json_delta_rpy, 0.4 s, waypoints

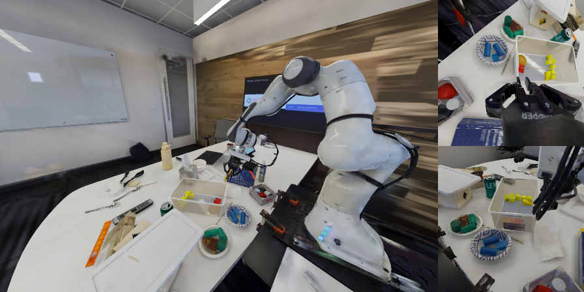R 503 -30 166, -5 52 -85, 83 49 25, 20. Camera 81 547 649, 63 -70 -34, -74 -68 3

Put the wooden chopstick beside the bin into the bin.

{"arm": {"position": {"x": -40.2, "y": -26.5, "z": -54.3}, "rotation": {"roll": 7.2, "pitch": 13.8, "yaw": -16.9}}}
